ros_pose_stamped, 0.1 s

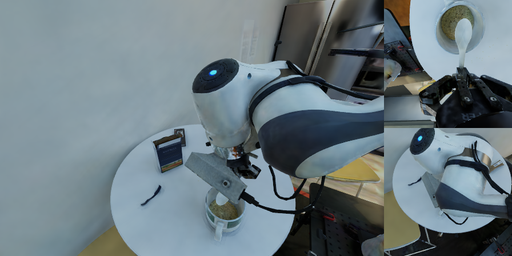R 484 128 164, -10 -37 -92, 97 -25 0, 10. Camera 427 467 532, 45 -71 -53, -86 -51 -3
pose: {position: {x: 0.4837, y: 0.1284, z: 0.1640}, orientation: {x: 0.776, y: 0.600, z: -0.155, w: 0.119}}
gripper: {position: 0.0098}

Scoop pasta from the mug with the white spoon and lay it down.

pose: {position: {x: 0.4831, y: 0.1259, z: 0.1554}, orientation: {x: 0.764, y: 0.591, z: -0.205, w: 0.158}}
gripper: {position: 0.0000}
